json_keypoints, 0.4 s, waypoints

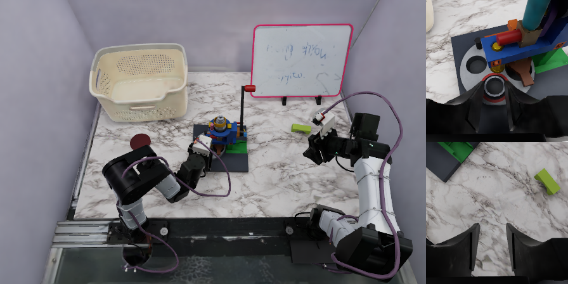R 233 -283 176, 57 47 -67, 64 -77 0, 41. L 296 71 49, 91 -31 -27, -32 -95 1, 33. Camera -168 55 940, 49 -1 -87, -1 -100 1
{"right": {"points": [164.6, -339.8, 256.2, 213.2, -259.3, 175.6, 252.5, -306.5, 175.6]}, "left": {"points": [187.2, 108.5, 81.3, 287.9, 45.7, 49.3, 304.9, 95.8, 48.6]}}

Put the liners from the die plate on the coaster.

{"right": {"points": [164.6, -339.8, 256.2, 212.9, -258.9, 175.6, 252.8, -306.8, 175.6]}, "left": {"points": [186.3, 108.8, 106.9, 287.2, 47.6, 73.8, 303.3, 95.0, 73.2]}}
